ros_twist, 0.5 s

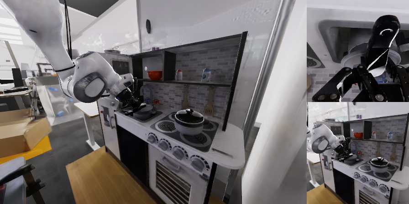R 647 5 127, 66 3 -75, -5 100 0, 40. Camera 281 -414 324, 75 60 -29, 62 -78 -1

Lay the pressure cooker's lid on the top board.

twist: {linear: {x: -0.012, y: 0.001, z: 0.027}, angular: {x: 0.00, y: 0.01, z: -0.02}}
gripper: {position: 0.001}
